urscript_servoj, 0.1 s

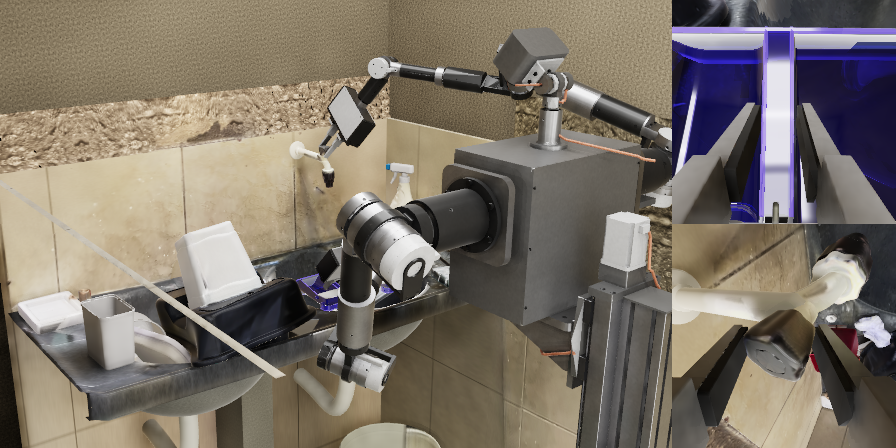R joints 17 101 -33 -19 -48 -57 -56, 848 -126 340, 53 31 -79, -85 22 -48, 32. L joints -111 -104 151 -96 26 97 -55, 576 58 76, 68 0 -73, 0 -100 0, 18. Camera -946 1201 839, 76 -58 -30, -60 -80 0
servoj([0.2930, 1.7675, -0.5714, -0.3240, -0.8447, -1.0013, -0.9709]) # right
rq_move(155) # right
servoj([-1.9460, -1.8123, 2.6278, -1.6824, 0.4490, 1.6869, -0.9583]) # left
rq_move(199) # left

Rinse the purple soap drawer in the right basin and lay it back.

servoj([0.2905, 1.7512, -0.5473, -0.3278, -0.8358, -0.9996, -1.0949]) # right
rq_move(180) # right
rq_move(218) # left
